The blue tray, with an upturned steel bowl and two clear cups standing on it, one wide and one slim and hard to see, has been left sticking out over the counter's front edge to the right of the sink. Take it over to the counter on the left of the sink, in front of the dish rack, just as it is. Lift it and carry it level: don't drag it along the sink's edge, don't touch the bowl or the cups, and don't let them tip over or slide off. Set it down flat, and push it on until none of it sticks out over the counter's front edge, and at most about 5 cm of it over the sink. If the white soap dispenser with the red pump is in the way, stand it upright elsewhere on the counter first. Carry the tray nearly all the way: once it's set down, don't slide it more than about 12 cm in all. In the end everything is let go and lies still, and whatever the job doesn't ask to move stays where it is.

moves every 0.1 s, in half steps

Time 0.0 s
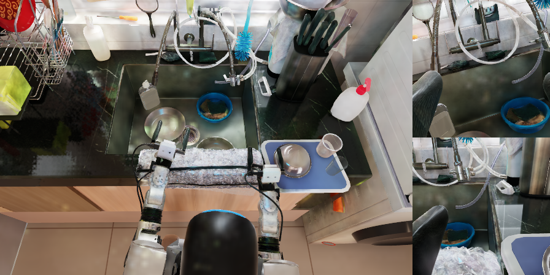C561 R552688345501484599600497499078e550700254 L480684366521482596596523483079e465696272

R503500494500500496500 L498500496500500504473
R505500489499500492500 L497498492501500506473
R513498474496502482500 L492496481502498514484
R520498462495502472500 L489494473500498522500
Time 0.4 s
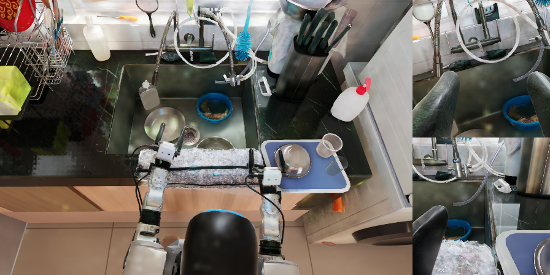C561 R553689343500485599600493499078e550700252 L479684365521483596595526483052e464696271

R526496447494502462500 L486492465501498530500
R530492440493502458500 L486490459502498534500
R535490436493504456500 L483488456504498536500
R535490436493506454500 L481488456504498538500
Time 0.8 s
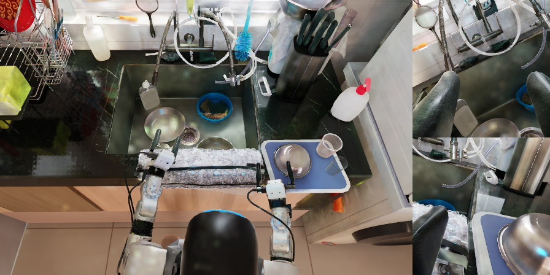C561 R557689333498490600596471499078e556698241 L476684358523487596589543485052e460696264

R537490436495506454500 L481486456504498538500
R539492437495504452500 L479490456502498538500
R542494443497504452500 L477490456504496538500
R545498449497504452500 L475490456504496538500
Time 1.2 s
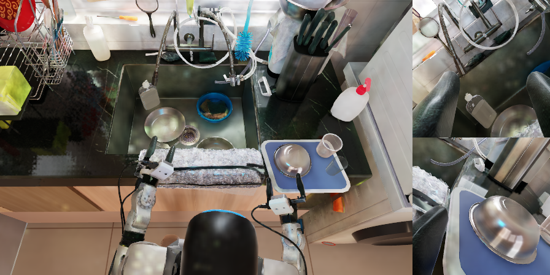C561 R564690322498496600584446500078e560693230 L474683350526491596577562485052e454694256

R550504456497502452500 L475492454506496538500
R554510462499502452500 L473490455506496538500
R563518469499502452500 L473490455508498537500
R565524473499502452500 L473488457508498537500
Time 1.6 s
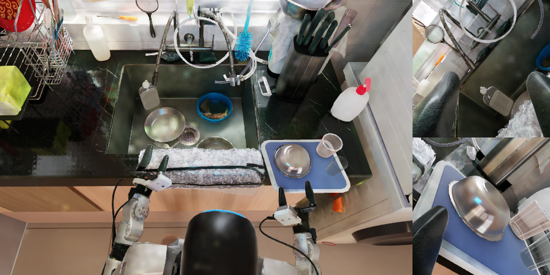C561 R573692315496498600564423500078e565688225 L470682340527496596560579487052e449690247

R568528475499500452500 L475492456508498537500
R569528472499502452500 L473492455510498539500
R569530472499502452500 L473494455510498539500
R569528472499502452500 L473494455510498539500
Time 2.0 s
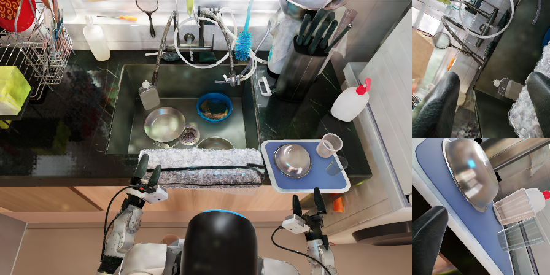C561 R583697311495500600540408502078e570685226 L466682332528498596541591490052e446684239

R570534478499498452500 L473496455510500539500
R571534482501496454500 L475498456510500537500
R553522488501498468500 L481496472507500525500
R545528489499498476500 L481498476507498523500
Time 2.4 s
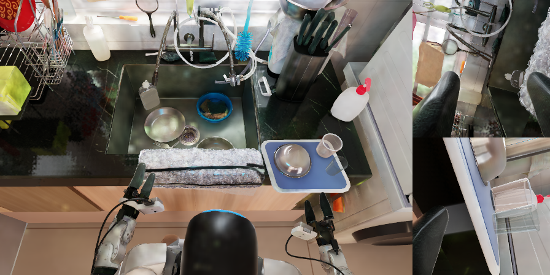C561 R590703309491502600519402503078e575683229 L464682326529498596525597494052e446679233

R542522495504496477500 L482498478504498522500
R542528497501494476500 L481502474504498522500
R535530492498496480500 L484500480504498518500
R529514491499500488500 L487500487501498512500
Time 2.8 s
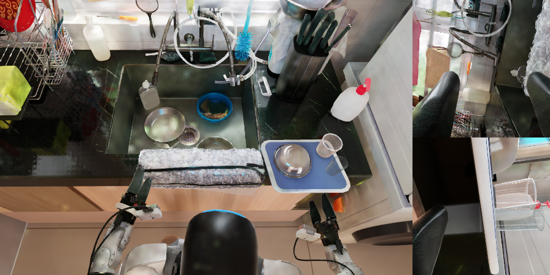C561 R595707310485501599506400502078e579683236 L463682322530499595514599497052e446676229

R522508500499500492500 L485502488501498512500
R519500508501500494500 L482502486502498514500
R519500512501498494500 L482504482502498516500
R521502508501498494500 L480504484502496516500
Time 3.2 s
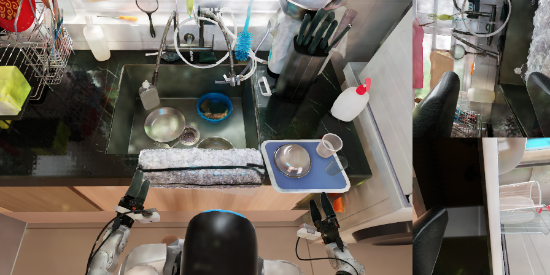C561 R596709311483501599504400502078e581682240 L462681320531499595508600499052e446674228

R521500510501498494500 L482504484502496514500
R519502510 L482504484502496514500
R519500504 L485504488499496510500
R518496498 L485504494499496506500
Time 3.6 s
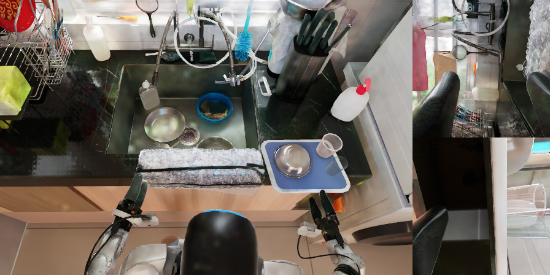C561 R596710313480501598502400502078e582682245 L461682318531499595502600500052e447673226

R518492496 L488502497
R518488498 L488502497
R518490498 L488502497
R518490498 L488502497
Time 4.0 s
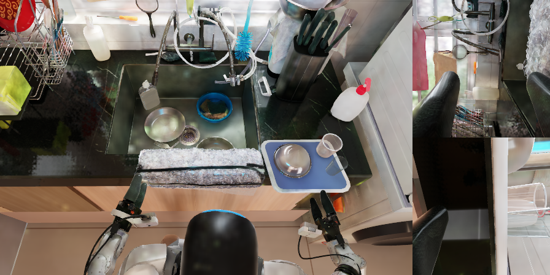C561 R597710313480502598501400502078e582682245 L461682317530500595501600500052e447672226

R514490498 L490502497
R508492501 L492502499
R504496500 L494502499
R502498500
